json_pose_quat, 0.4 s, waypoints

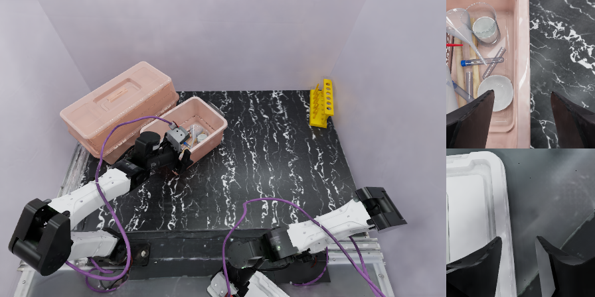R -129 -37 93, -59 61 -53, 72 69 0, 39. L 308 85 139, 60 -65 -47, -74 -67 -1, 65. Camera -153 -28 897, 54 -3 -84, -2 -100 2
{"right": {"position": [-0.129, -0.037, 0.093], "rotation": [0.445, -0.342, -0.805, -0.190], "gripper": 0.039}, "left": {"position": [0.308, 0.085, 0.139], "rotation": [0.205, 0.785, -0.348, 0.471], "gripper": 0.065}}

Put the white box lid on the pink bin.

{"right": {"position": [-0.159, -0.051, 0.075], "rotation": [0.467, -0.300, -0.814, -0.172]}}
